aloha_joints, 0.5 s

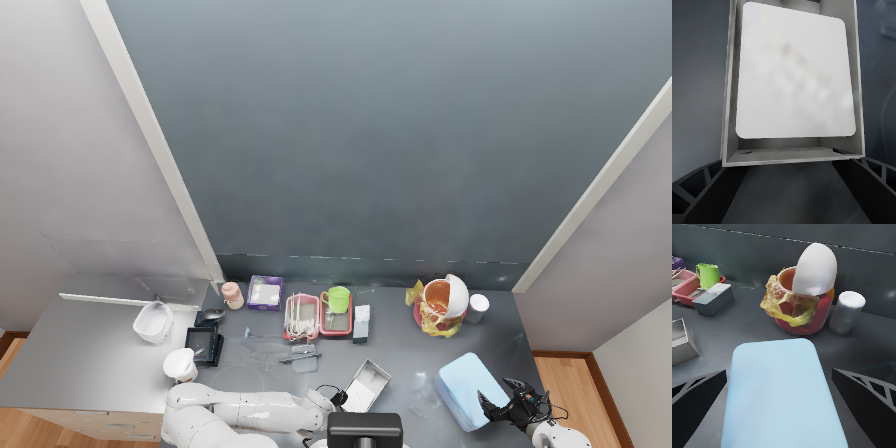R joints 5 49 -30 -121 50 8 34, 265 -411 229, 76 31 -57, 39 -92 1, 89. L joints 44 -42 10 -124 -98 25 48, 212 22 43, 16 -35 -92, -56 -80 21, 80. Camera -61 47 1329, 65 2 -76, 3 -100 1
[0.774, -0.729, 0.181, -2.162, -1.714, 0.439, 0.839, 0.89, 0.091, 0.863, -0.529, -2.114, 0.873, 0.148, 0.586, 0.99]

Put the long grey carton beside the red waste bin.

[0.749, -0.821, 0.142, -2.083, -1.766, 0.456, 0.862, 0.89, 0.091, 0.863, -0.529, -2.114, 0.873, 0.148, 0.586, 0.99]
